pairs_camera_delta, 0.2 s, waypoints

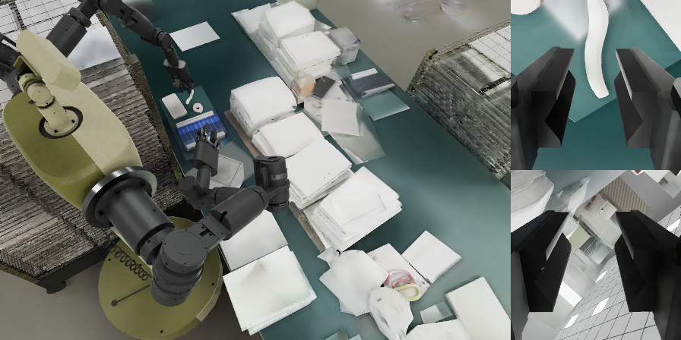R -173 -153 1263, 0 -74 68, -69 -49 -54, 25. L -334 -387 1591, 4 33 94, -97 -20 12, 23. Camera 1235, 0 -52 -85

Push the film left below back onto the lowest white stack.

R: position x=+59 y=-19 z=+46 rotation rx=-5.5 ry=+0.7 rz=+11.3 grip=+3 | L: position x=+0 y=+0 z=+0 grip=+2
